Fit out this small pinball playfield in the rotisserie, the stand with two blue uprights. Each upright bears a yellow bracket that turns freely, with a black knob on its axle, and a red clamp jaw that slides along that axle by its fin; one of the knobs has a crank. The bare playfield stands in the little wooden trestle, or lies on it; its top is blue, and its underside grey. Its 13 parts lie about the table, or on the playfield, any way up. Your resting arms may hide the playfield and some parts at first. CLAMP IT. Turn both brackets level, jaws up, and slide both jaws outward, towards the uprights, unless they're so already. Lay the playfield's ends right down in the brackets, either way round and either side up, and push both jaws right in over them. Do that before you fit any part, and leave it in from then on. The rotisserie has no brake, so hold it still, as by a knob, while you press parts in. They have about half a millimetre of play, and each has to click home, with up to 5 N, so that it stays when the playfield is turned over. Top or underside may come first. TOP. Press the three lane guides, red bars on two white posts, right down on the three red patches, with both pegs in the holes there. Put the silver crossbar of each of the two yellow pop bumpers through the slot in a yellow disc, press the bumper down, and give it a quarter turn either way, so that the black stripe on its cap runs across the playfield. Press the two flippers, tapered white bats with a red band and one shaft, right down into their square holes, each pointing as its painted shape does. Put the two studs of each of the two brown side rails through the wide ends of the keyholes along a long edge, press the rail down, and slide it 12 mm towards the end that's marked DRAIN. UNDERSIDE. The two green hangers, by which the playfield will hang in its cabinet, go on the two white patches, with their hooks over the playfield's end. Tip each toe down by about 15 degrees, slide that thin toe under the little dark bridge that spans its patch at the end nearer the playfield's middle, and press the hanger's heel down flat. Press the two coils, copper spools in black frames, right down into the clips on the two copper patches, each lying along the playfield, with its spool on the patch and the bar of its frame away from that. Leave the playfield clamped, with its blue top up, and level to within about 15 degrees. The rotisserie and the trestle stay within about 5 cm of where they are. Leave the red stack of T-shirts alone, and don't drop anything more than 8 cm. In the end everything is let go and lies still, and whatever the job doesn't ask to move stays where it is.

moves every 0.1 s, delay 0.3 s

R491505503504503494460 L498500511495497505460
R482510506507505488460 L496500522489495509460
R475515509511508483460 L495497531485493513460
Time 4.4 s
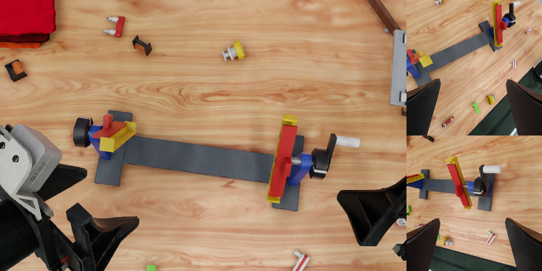C576 R552636265468558575587549500090 L474624263567546558573470439089

R480513518515515481476 L494496536484491515477
R486510526518522481480 L491498532484492516481
R488506528521524482490 L487499528484492517491
R487503528522523483500 L485500529484492517500
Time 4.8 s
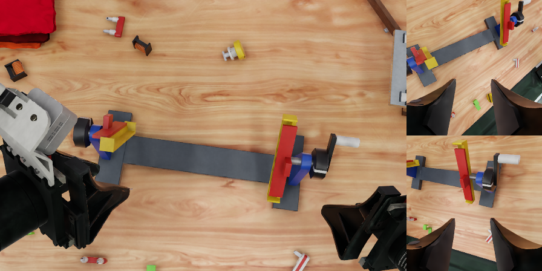C576 R540643263473560576594532509033 L474625273557563553581470449033

R486502525523522484500 L485507529483491518500
R485500523523520484500 L485521526482491518500
R483497521523518485500 L484530524482492518500
R488488518521515492500 L485524515486493514500
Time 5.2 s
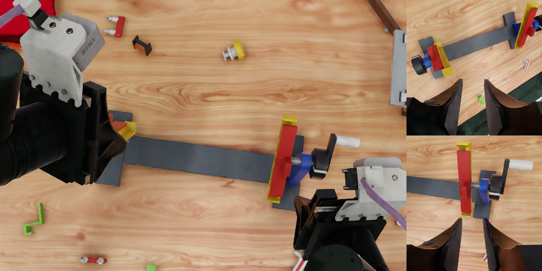C576 R533651267496553585600507500028 L473626284542578545588475460029

R492476516518511500500 L486524515488493512500
R499472512515509505500 L487525516490494511500
R500474510512507505500 L489525519491494510500
R500477508509505504500 L489531522489493511500
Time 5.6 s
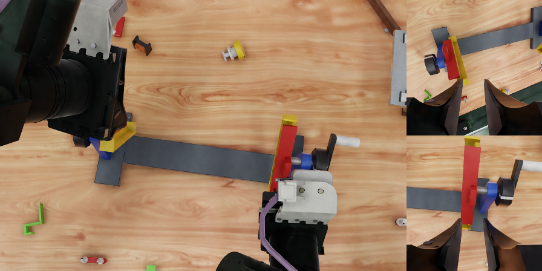C576 R529656269510543590599493492028 L471636290528590534593483469029

R499480507508504504500 L489532522489492512500
R499483505507503503500 L490528520490492511500
R500488503505502502500 L491517514493493508500
R501493501 L490512510494494507500
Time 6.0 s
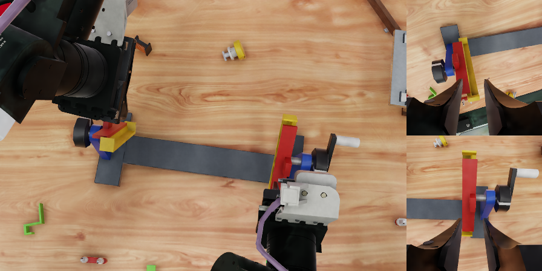C576 R529653271512538592599496489028 L469646296518595525596489474029

R501497500 L490508509494494506500
L491508510495495506500
L491511508494495506500
R499502499 L491510504494495506500
